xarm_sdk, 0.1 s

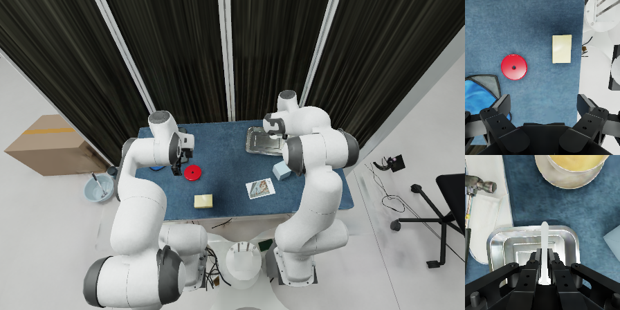R 583 -273 118, -1 -13 -99, -98 21 -2, 8. L 327 250 307, -2 -1 -100, -100 -1 2, 85. Camera -185 17 1268, 50 0 -87, -3 -100 -2
right.set_servo_cartesian([583.0, -273.2, 118.4, -178.8, -7.2, -102.5])
right.set_gripper_position(77)
left.set_servo_cartesian([327.0, 249.9, 307.2, 179.1, -0.4, -89.4])
left.set_gripper_position(849)

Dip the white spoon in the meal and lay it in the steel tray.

right.set_servo_cartesian([610.3, -218.6, 79.1, -180.0, -0.4, -101.5])
right.set_gripper_position(0)
